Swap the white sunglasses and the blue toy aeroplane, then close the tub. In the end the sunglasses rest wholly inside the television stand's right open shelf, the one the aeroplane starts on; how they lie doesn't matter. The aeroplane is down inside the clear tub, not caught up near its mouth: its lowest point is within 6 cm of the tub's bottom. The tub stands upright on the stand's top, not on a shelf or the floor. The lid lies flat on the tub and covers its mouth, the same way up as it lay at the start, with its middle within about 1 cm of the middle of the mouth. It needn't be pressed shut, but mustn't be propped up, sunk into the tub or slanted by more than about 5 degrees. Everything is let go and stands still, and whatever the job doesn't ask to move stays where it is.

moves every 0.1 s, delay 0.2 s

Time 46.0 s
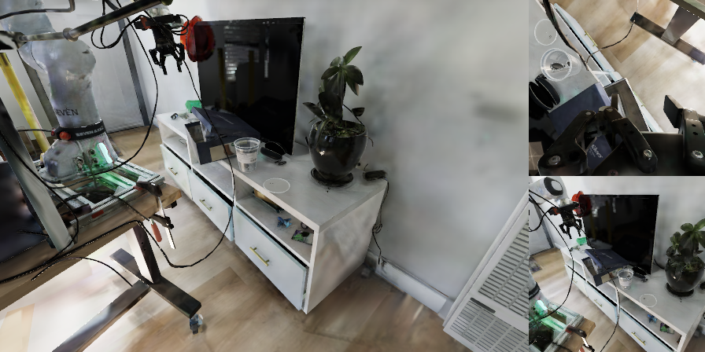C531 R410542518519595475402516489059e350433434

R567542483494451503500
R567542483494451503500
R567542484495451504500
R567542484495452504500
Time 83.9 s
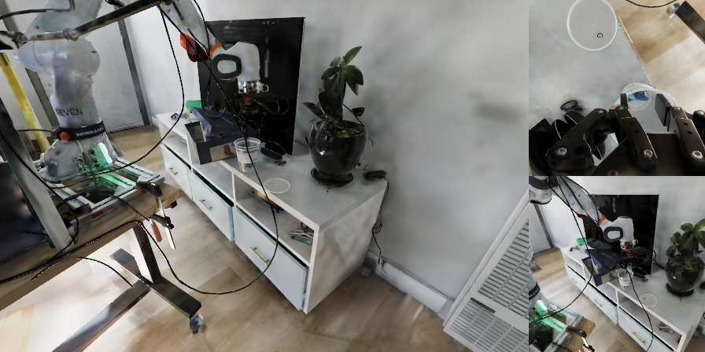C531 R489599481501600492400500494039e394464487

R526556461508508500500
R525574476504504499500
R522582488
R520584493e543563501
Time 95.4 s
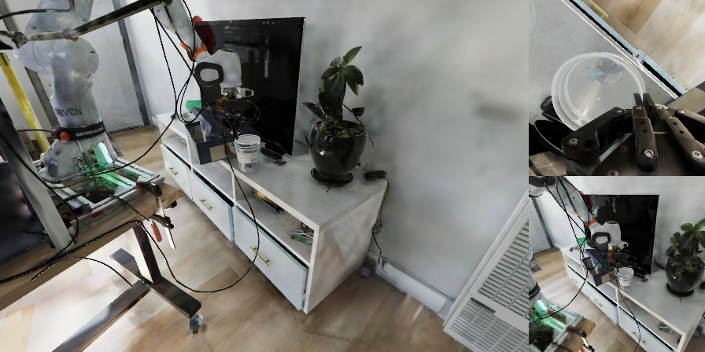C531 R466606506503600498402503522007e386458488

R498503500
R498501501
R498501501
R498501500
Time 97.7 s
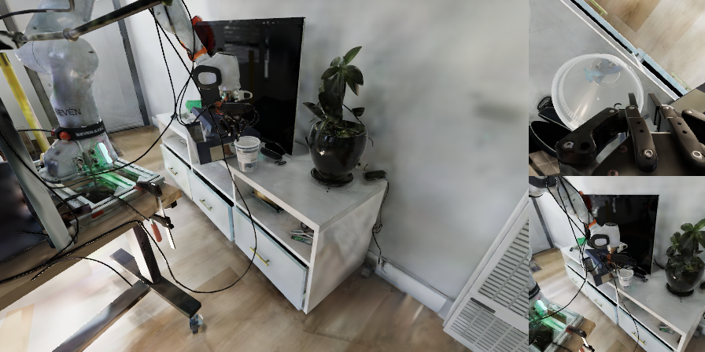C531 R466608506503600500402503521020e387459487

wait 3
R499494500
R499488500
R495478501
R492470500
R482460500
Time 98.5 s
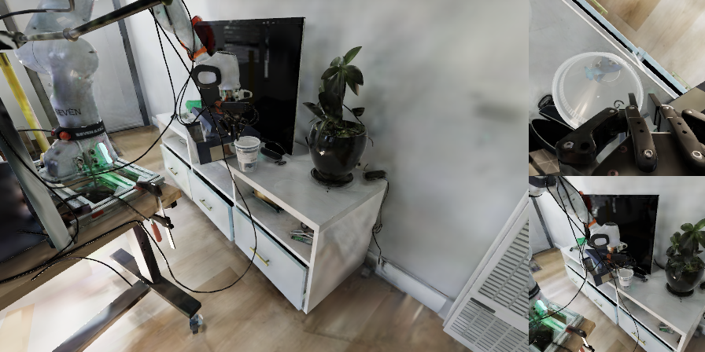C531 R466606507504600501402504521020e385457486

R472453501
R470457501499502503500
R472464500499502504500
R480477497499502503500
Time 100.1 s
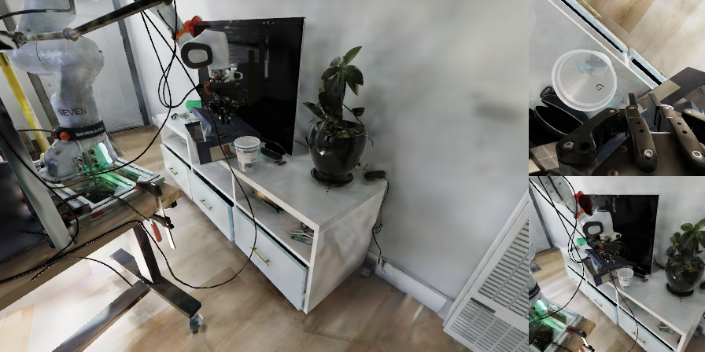C531 R457589507503600499402503521020e374445475

hold
hold
hold
hold
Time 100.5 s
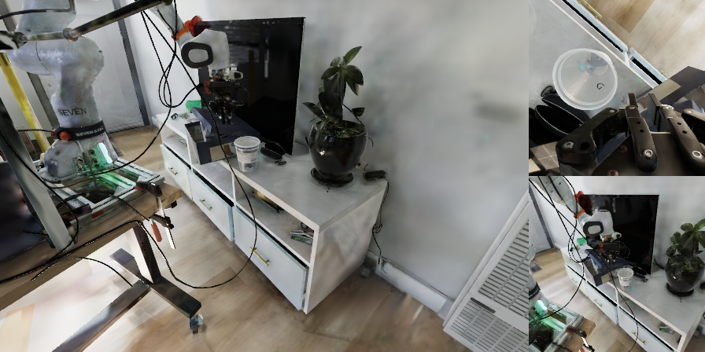C531 R457589507503600499402504521020e374445475

hold
hold
hold
hold
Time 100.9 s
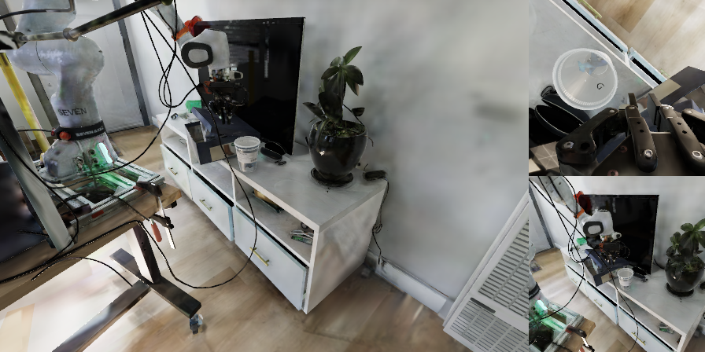C531 R457589507503600499402504521020e374445475

hold
hold
hold
hold
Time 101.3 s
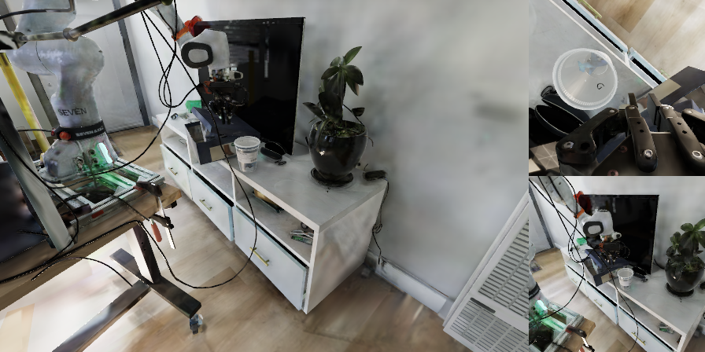C531 R457589507503600499402504521020e374445475

done
